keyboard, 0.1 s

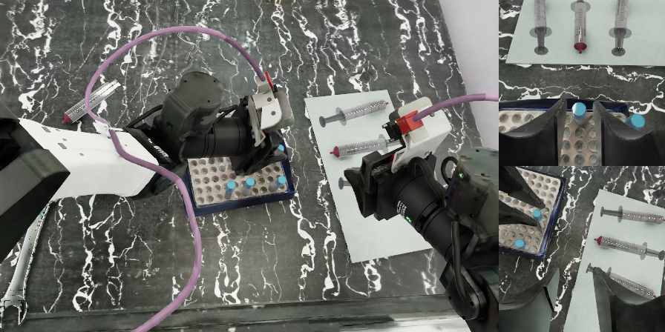R 238 537 251, -36 46 81, 89 -10 44, 36. L 140 623 318, 94 26 23, 24 1 -97, 29. Camera 703, 13 90 41, 99 -14 0

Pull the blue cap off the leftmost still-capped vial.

R> a23 r3 s2 i3 j2 x13 L> r11 s1 i1 l1
